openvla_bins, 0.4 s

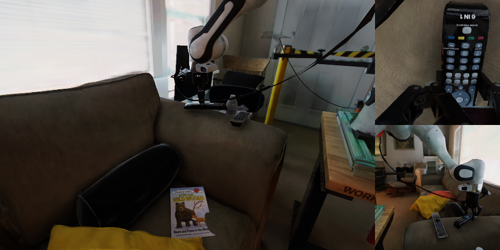R 73 -97 908, 10 90 43, 8 -44 89, 48. Camera 756, 1 -91 -41

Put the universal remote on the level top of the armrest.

128 136 132 128 127 128 20
